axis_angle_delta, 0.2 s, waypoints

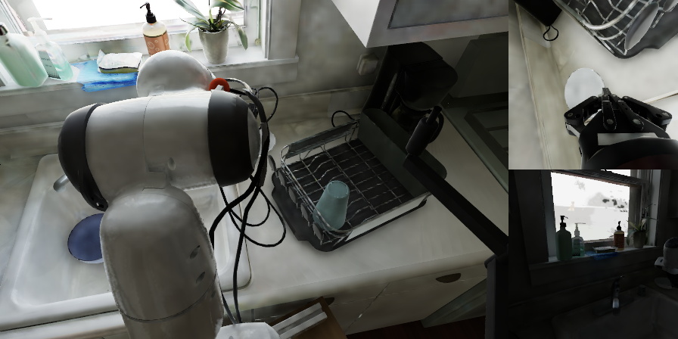R 547 -307 60, 9 -57 -82, -70 54 -46, 3. Camera -81 -51 835, 57 -25 -78, -40 -92 0

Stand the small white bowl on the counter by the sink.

position: 0.4 -0.7 -1.2; rotation: 0.82 0.45 -0.37 0.7; gripper: 0.0
